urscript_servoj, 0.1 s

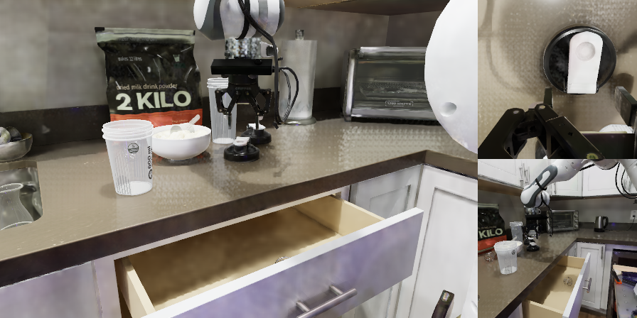R joints -11 29 -2 -96 -1 130 28, 678 -161 79, 6 -5 -100, 62 78 0, 66. Camera -47 286 268, 82 -49 -31, -51 -86 0
servoj([-0.1970, 0.5116, -0.0327, -1.6682, -0.0193, 2.2643, 0.4815])
rq_move(65)

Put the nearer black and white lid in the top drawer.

servoj([-0.1841, 0.5479, -0.0436, -1.6725, -0.0313, 2.3270, 0.5206])
rq_move(66)
